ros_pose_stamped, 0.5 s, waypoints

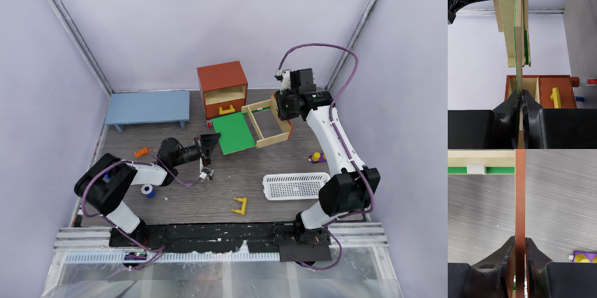R 385 -235 246, 64 16 -75, 28 -96 3, 8. L 315 0 200, 29 -96 1, 2 -1 -100, 4. Camera -164 -24 929, 51 0 -86, -1 -100 -1
right_pose: {position: {x: 0.3846, y: -0.2345, z: 0.2459}, orientation: {x: -0.927, y: -0.137, z: -0.349, w: 0.036}}
right_gripper: {position: 0.0079}
left_pose: {position: {x: 0.3153, y: 0.0000, z: 0.1999}, orientation: {x: -0.098, y: 0.696, z: -0.703, w: 0.111}}
left_gripper: {position: 0.0039}

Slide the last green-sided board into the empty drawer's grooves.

right_pose: {position: {x: 0.3837, y: -0.2316, z: 0.2465}, orientation: {x: -0.926, y: -0.136, z: -0.348, w: 0.045}}
right_gripper: {position: 0.0000}
left_pose: {position: {x: 0.3102, y: 0.0107, z: 0.1892}, orientation: {x: -0.100, y: 0.693, z: -0.706, w: 0.104}}
left_gripper: {position: 0.0000}
